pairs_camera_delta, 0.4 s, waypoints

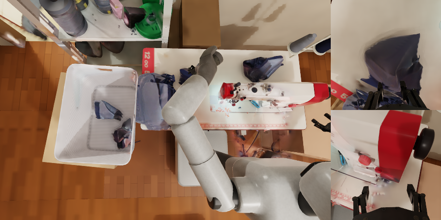R 824 43 869, -34 -69 64, 93 -37 9, 72. L 152 -198 935, -15 1 99, 62 78 8, 33. Camera 1008, 5 -13 -99

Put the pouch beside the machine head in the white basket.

L: position x=-1 y=-1 z=+0 rotation rx=-0.1 ry=+0.0 rz=+0.0 grip=-33
